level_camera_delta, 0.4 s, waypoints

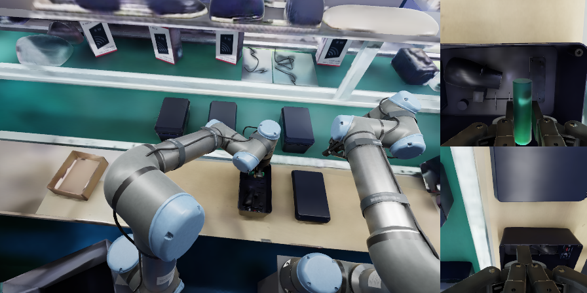R 424 743 490, -37 93 3, -10 0 -100, 0. L 178 907 489, 0 100 0, 11 0 99, 20. Camera 1022, 1 82 57, 100 -2 0

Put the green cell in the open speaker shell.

R500500500 L500539500500500500480
